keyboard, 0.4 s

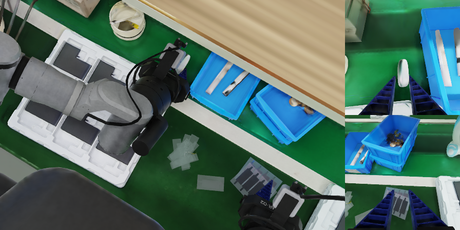R 218 900 12, 35 64 69, 89 1 -46, 30. L 16 1006 301, 40 67 63, 84 0 -54, 28. Camera 1038, 0 98 18, 100 0 0

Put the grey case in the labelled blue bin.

L> d3 f5 w4 x20
